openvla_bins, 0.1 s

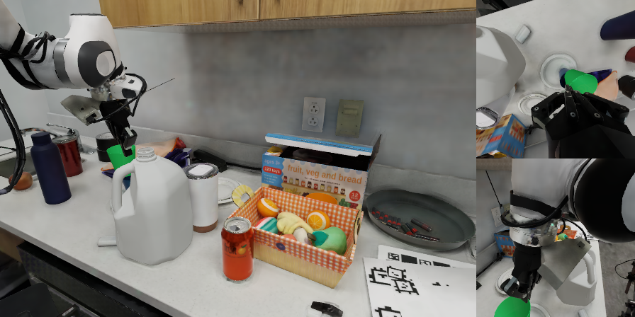R -310 -19 778, 1 81 59, -72 -40 57, 3. Camera 448, -1 -93 -38

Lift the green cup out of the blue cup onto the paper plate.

120 129 119 130 128 127 0
